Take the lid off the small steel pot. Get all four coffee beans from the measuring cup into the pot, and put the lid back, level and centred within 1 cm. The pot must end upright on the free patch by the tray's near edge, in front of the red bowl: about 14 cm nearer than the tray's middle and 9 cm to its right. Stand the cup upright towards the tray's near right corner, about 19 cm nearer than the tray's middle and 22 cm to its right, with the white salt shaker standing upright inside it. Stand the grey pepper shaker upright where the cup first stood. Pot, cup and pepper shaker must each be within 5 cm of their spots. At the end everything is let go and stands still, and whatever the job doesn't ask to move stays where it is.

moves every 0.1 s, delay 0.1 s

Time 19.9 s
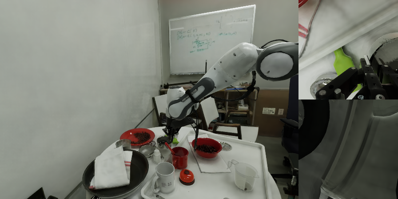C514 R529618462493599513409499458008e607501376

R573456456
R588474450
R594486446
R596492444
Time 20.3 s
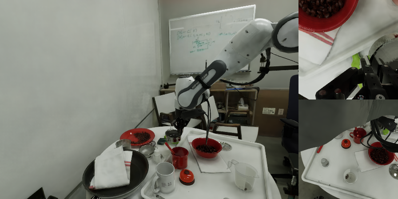C514 R545607456495599512409501458008e614482372

R595492444
R593490445
R591488445
R589487446
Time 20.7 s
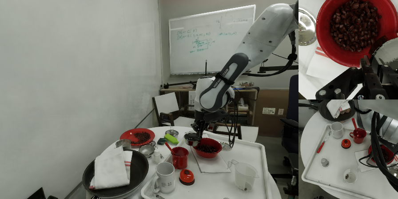C514 R571608445497599511409502458008e625468367

R588486447
R587486448502499503493
R585486449502499503492
R582495450502499503492
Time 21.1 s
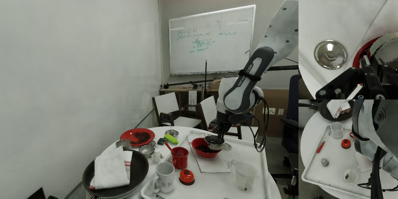C514 R597608435497599511409502458008e636458363

R577503450502500503493
R558521459502500503492
R540536469
R520540480
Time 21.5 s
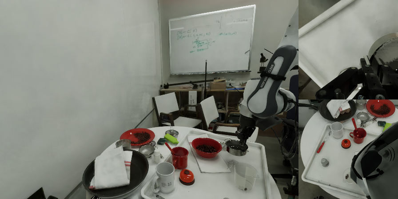C514 R619612424496599511409501458008e644455362

R508541489
R501534494
R499525498
R498516501
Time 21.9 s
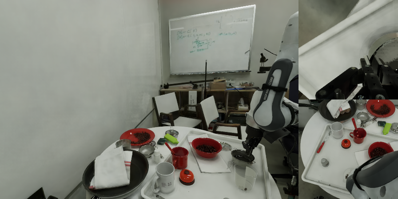C514 R623623420495599511410500457008e644461371

R499509502
R500503502
hold
hold
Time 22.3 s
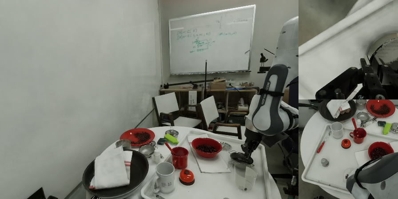C514 R622627421495599511410500457008e643464375

hold
R501500498
R502500497
R502500497
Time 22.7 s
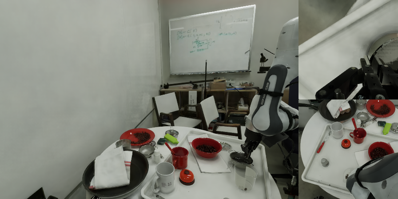C514 R622627421494599512409500458008e643465375

R501500497
R501500497
R501500497
R501500497
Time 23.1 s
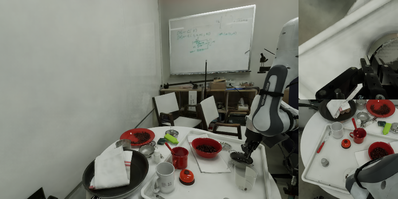C514 R622627421494599513409500458008e643465376

R501500498
R501500498499500499520
R501500498499500499520
R501500498499500499519
R499498501500500500510
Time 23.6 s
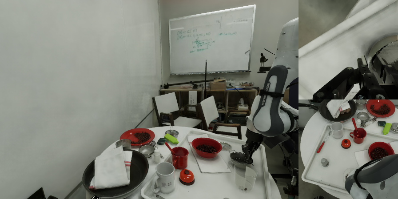C514 R623627420494599512409500458022e643465376

R498497503
R498497504
R498497504
R498497504
R499497503
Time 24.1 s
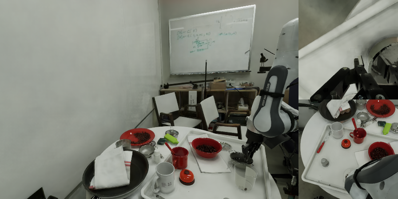C514 R622628420494599512409500458028e643465376

R500497502
R500498501
hold
R501491499499500500508
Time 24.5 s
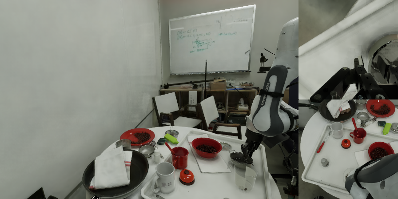C514 R622627420494599513409500458028e643465375

R501483499499500500508
R500468499496500498507
R501455497493501497500
R492444493485502494505
